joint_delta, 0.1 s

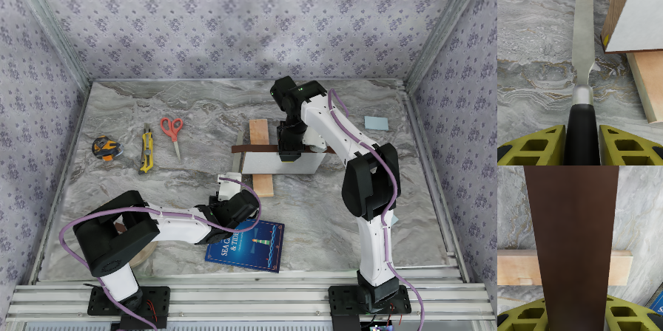R joints 25 122 112 -76 -6 113, 375 -101 126, 0 11 -99, -100 -5 -1, 22. L joints -59 100 41 5 -37 -40, 282 50 45, 76 -8 -64, -9 -100 1, 20. Camera -144 3 971, 49 0 -87, 0 -100 0

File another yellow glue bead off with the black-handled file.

R502517506508500511478 L471555568449453442480
